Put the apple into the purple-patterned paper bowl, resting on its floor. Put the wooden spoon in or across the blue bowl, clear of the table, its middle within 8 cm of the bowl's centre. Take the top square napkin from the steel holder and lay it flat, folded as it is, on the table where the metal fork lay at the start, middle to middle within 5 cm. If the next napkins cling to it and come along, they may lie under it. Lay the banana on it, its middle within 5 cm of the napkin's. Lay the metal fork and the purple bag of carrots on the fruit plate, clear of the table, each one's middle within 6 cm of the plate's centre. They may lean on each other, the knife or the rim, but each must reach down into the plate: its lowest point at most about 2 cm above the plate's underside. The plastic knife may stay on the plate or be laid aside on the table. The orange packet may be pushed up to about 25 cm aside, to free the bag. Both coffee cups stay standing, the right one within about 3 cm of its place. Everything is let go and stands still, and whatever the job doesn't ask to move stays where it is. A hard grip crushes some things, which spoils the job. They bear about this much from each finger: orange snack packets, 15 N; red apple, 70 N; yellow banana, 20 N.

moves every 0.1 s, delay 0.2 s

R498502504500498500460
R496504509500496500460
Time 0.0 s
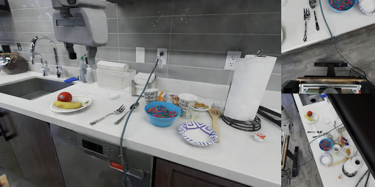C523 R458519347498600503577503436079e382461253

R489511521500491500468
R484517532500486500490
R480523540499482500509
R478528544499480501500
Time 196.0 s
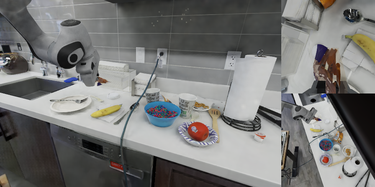C523 R441555428508584553506553415011e411457308

R458511488501496499500
R456512488501496499500
R456514489501496499500
R451516490501495499500
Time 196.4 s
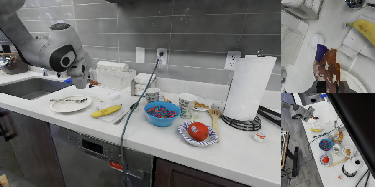C523 R429558427505585553510553415011e409457308

R460515490501496499500
R460518491501496499500
R459520491501496499500
R457522492501495500500
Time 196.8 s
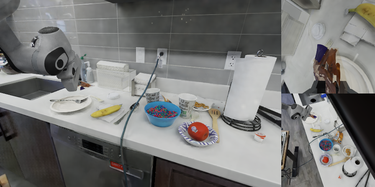C523 R417561427504584554514553416011e407457310

R455529492500495500500
R457535491500496501500
R468530491
R474533491
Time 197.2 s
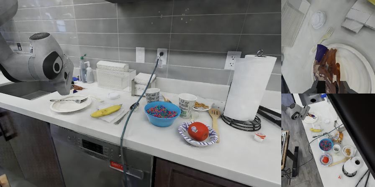C523 R406567427502584554518553417011e405459314

R480533492
R484530492
R486528492
R488524493
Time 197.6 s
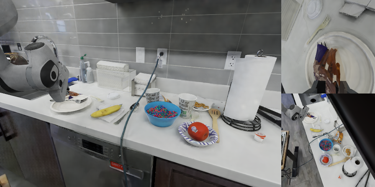C523 R400576427501585553519552417011e400462320

R489520494
R490516495
R491513496
R491512497
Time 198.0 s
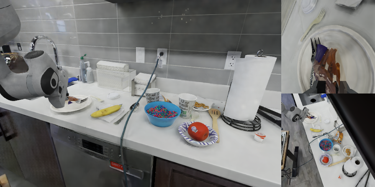C523 R398583426502585553520552417011e398465325

R492512497
R491510497
R491510497
R491509497
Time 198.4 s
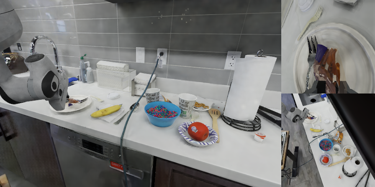C523 R398586426502585553520552417011e397467327

R491506496
R491505496
R491504495
R491504495
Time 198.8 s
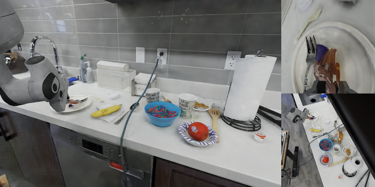C523 R398587426502584554520552417011e397468328

R491504495
R491504495
R492504495
R493504495
R495504494
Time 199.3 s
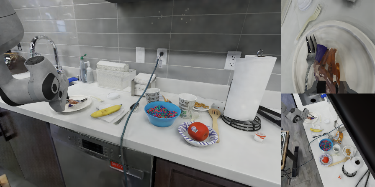C523 R398587426502584554519553417011e397468329

R497504494
R499504494
R500503495
R500503495
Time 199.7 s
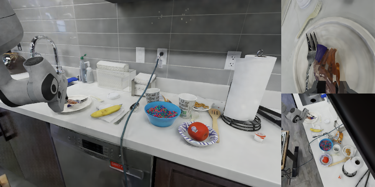C523 R396587426501584555518554418011e396468329

R501503495
R501503496
R501503496499499499540
R501503496499499499540
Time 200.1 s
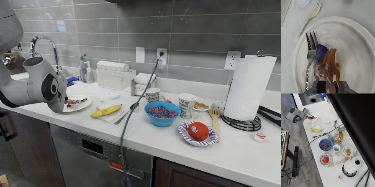C523 R396587426500584555518554418011e396468329

R501501497499500499534
R502496501501500500513
R503493504
R503492504
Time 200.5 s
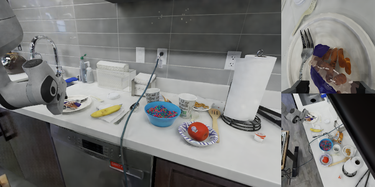C523 R395590424500585553519552417054e396469329

R504493504
R504494501
R503494499
R503495492
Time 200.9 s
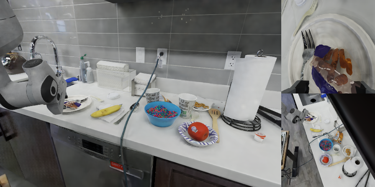C523 R396589424500584554519553417054e396468329

R504496486
R505493479
R505488474
R506477472
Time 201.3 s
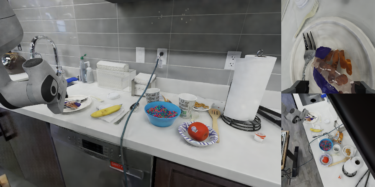C523 R397588424501584555518554418054e397468328

R507466472
R509456476
R512451478
R511457482498498499500
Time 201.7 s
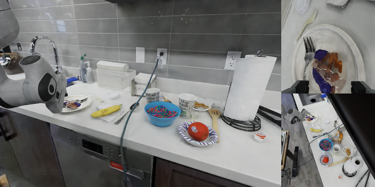C523 R399583419501583556517555418054e398464322

R509465485498498499500
R504480487498498499500
R499493489497498500500
R497501490497498500500
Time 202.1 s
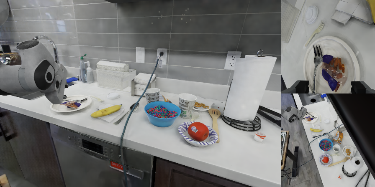C523 R403570417501583556518555418054e402458311

R497504492
R499503493
R501502494
R501501495
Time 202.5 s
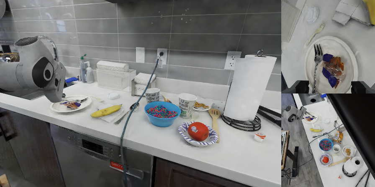C523 R403569416500583555519554418054e403457308

R501499496
R500498497
R499498498
hold
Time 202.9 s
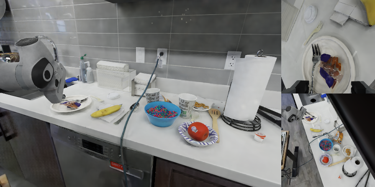C523 R403570415500584554519553417054e404457308

hold
hold
hold
hold
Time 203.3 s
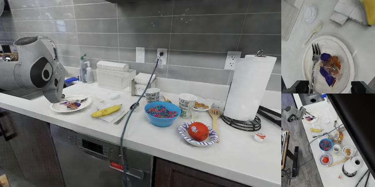C523 R403569414500584554519553417054e404456307

R506499500500500499492
R512497498500499498492
R525493494499497497492
R537489491499495496500
R535488490499495497500
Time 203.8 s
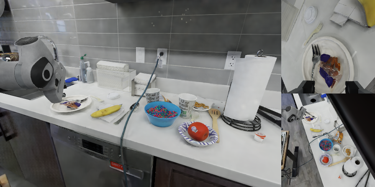C523 R404569414501584554521552417042e404456306

R536486488499494497500
R533486488499493497500
R535485488499492497500
R526488492499494498500
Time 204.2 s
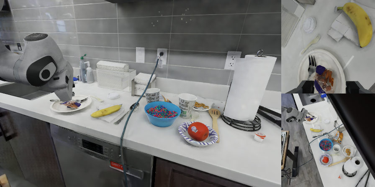C523 R417566411503585552526550417041e406455302

R530488491499495497500
R532488491499494496500
R540487489499493495500
R534489491499494496500
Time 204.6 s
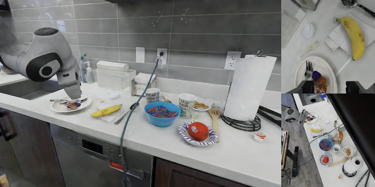C523 R426563408502586551533547418041e409454297

R537489491499494495500
R538489492499494495500
R544489491499493494500
R536491494499495495500
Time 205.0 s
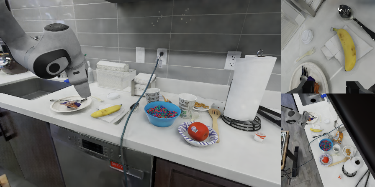C523 R437560405503587550539545420041e412453292

R539491496499494495500
R541491498499494494500
R548492498498493493500
R540493501498495495500
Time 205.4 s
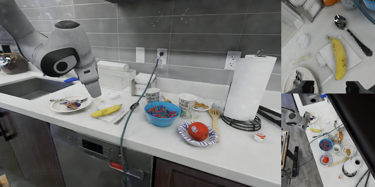C523 R448559401504587549545543422041e415453289

R542493501498495495500
R544494501499495494500
R550495500499494494500
R542496502499496494500
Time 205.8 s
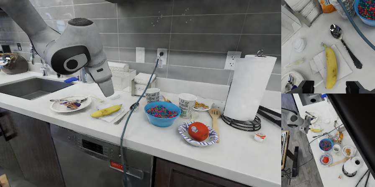C523 R459558399504588548552539424041e417454288

R544497504498496494500
R546498505497496493500
R552499505496495492500
R545500506496497492500
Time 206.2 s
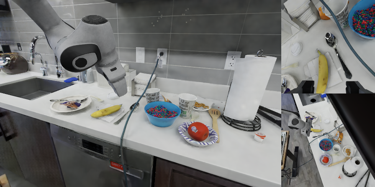C523 R470556396504587549557538427041e418454288

R548500506496497492500
R550500505496496492500
R556500503496495491500
R550499503496497492500
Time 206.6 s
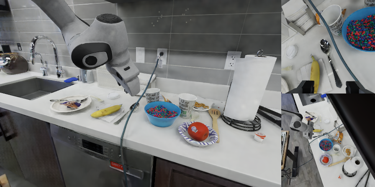C523 R481556394505587548562535430041e419454292

R552499502495497491500
R554499502495496491500
R558499500495495491500
R551500501495497492500e503511537
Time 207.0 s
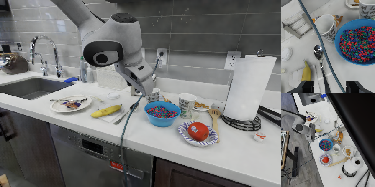C523 R492555393506588548568532434041e418455298

R553500501495497492500e506512537
R554500501495496492500
R558501500495495492500
R550502501495496493500
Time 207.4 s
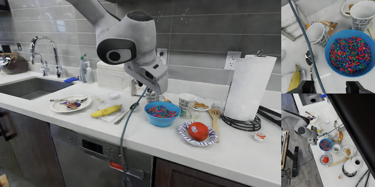C523 R504554390508588547572527437041e419457304

R551502502495496492500
R553503503495496492500
R557502502495495492500
R550503502495496493500
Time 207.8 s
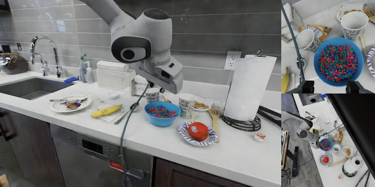C523 R516554388510588546577523440041e422459310

R552504502495496493500
R554506503495496493500
R558506503495495492500
R550506503496496493500
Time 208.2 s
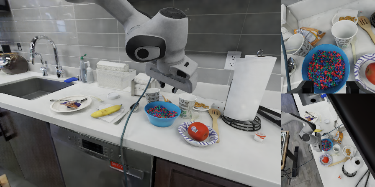C523 R528553386511588546581518444041e426463315

R552509504495496494500
R553510505495496494500
R558511505495496493500
R550510505496497494500
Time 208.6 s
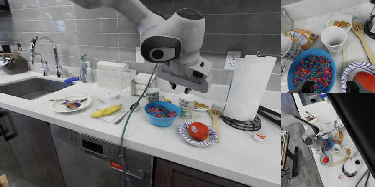C523 R540554385513588545584514448041e431467321

R551512505496497494500
R552513506495496494500
R557513506495495494500
R548512507496496495500e533534514
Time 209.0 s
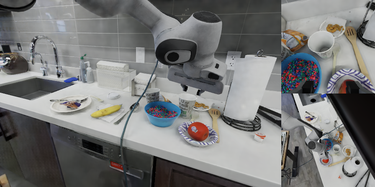C523 R552555384515588545586511450041e438473325

R550514506496496495500e536538512
R552515506496496494500
R556515506495495494500
R546513506495496495500
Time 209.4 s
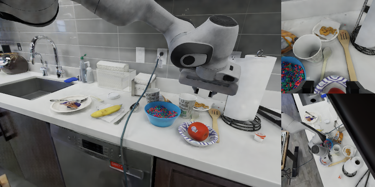C523 R563557383516588545588507454041e446480327

R545520509495496495500
R545527512495496495500
R540527513496496495500
R536535516496497496500
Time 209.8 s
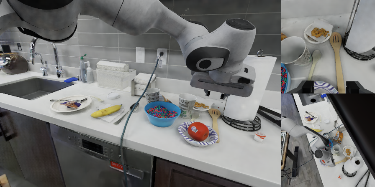C523 R575559383517588544590504457041e455489328

R531539517497498497500
R526539518497498497500
R519530516497499498500
R516526515497499498500
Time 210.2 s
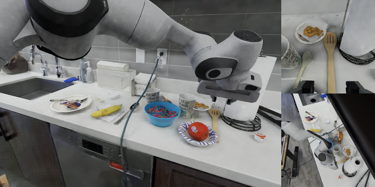C523 R583567384518588544591502458041e462499328

R513523515497499498500
R512521515
R511521514
R510520513
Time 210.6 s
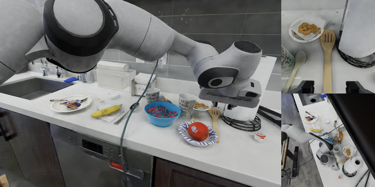C523 R586573386518588543592500460041e466506329

R509519512
R508518512
R507517512
R507517512
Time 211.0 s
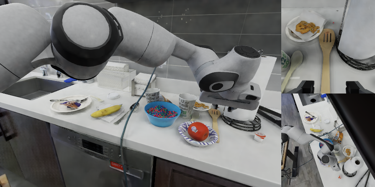C523 R588577387518588543592500461041e468510329

R506515511
R505513510
R503511510
R502510509
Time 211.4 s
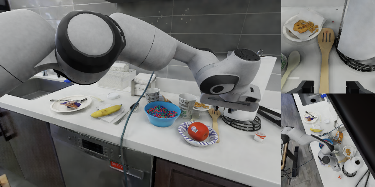C523 R589579388519588543592500461041e469513328

R502508509
R502504507
R503500504
R503497501
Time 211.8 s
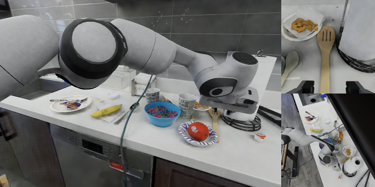C523 R589582390518589543592501460041e469516329

R502496498
R501497498
R499499498
R498500498
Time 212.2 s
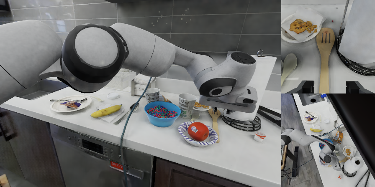C523 R590581391520589542592499460041e470518329

R498501499
R498500499
R498500499
R498500499
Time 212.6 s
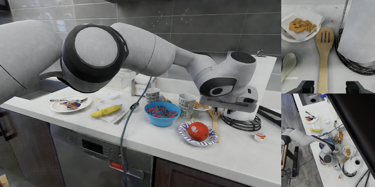C523 R590581391520589541592498460041e470518329

R498500499
R498500499
R498500499
R498500499
R498500500
hold
R498499500
R498499500
R499498500
R499498500
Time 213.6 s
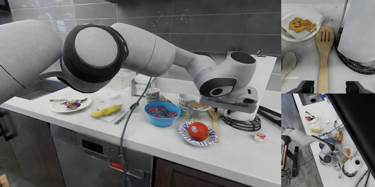C523 R590582390520589541592498460041e470518329

hold
hold
hold
hold
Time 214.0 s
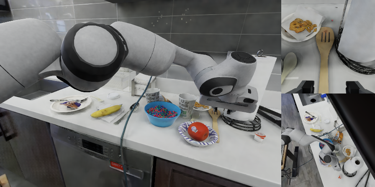C523 R590581390519589541591499460041e470518329

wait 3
R501505501
R501509503
R501520506
R501531509
R502538511
R505539511
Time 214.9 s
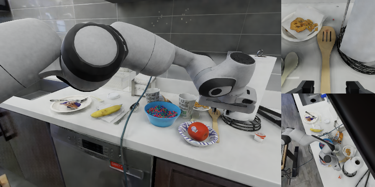C523 R589583391518589541592500460041e470518329

R507531511500499497500
R509525511501499497500
R510519510502500497500
R510516509502500497500
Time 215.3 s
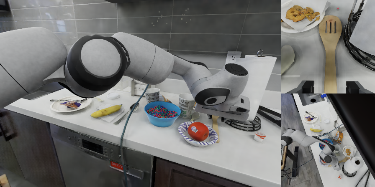C523 R587593392517590540592500461041e470523330

R510514507502501497500
R510513507503501497500
R510513506503502498500
R509513506503502498500
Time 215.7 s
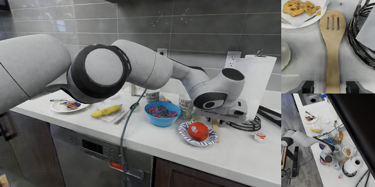C523 R587597394517590540592499462041e471527330

R509511505503502498500
R509509505503501498500
R509508506503501498500
R509506506503501498500
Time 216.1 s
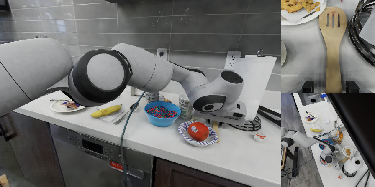C523 R587600394517590539592499462041e471529330

R509506505503502498500
R508505505503502498500
R508505504503502498500
R508504505503502498500
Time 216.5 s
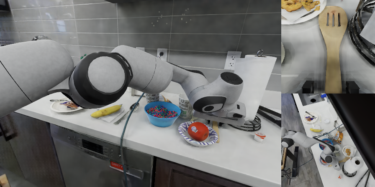C523 R587600394518590540592499462041e471530329

R507504504503502499492
R507503505503501498492
R505500506502500498484e504514494
R500500500500500500500
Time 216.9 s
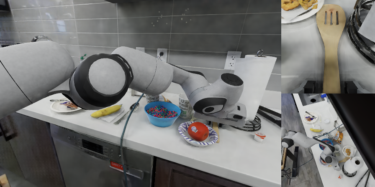C523 R588601394518590540592500460032e472531329

R500500500
R500499499500500500505
R500499500500500500505
hold
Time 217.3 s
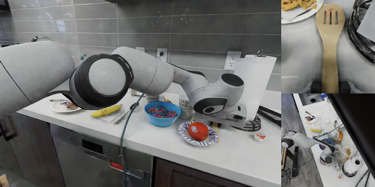C523 R588601393518590540592500460024e472531329

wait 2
R499498501
R499497501
R499497501500499500493
R499497501500499500493
R499497501500499500486
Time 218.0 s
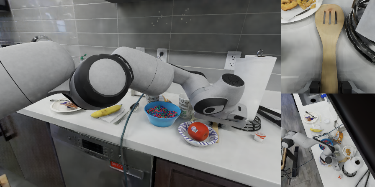C523 R588601393518590540591500459025e472531329

R499497501500499500487
R499497501500499500493
R499497501500499500493
R499497501500499500493
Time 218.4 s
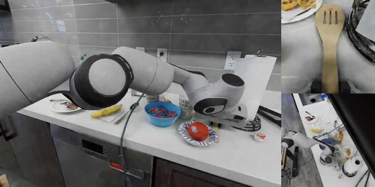C523 R588601393518590540591500459024e472531329

R499497501
R499497501
R499497501
R499497501
R500497501
R500497501
